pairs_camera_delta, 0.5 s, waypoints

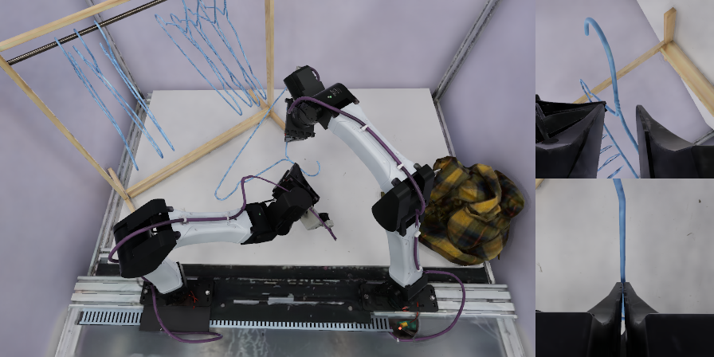R 58 -118 901, -26 1 97, 96 10 26, 3. L 71 -18 890, 39 -54 75, -53 53 66, 30. Camera 962, -3 -49 -87

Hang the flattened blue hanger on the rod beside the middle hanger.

R: position x=+1 y=+1 z=+1 rotation rx=+0.0 ry=-0.2 rz=-0.1 grip=-3 | L: position x=+7 y=-15 z=+13 rotation rx=+1.0 ry=+0.5 rz=+0.4 grip=+1
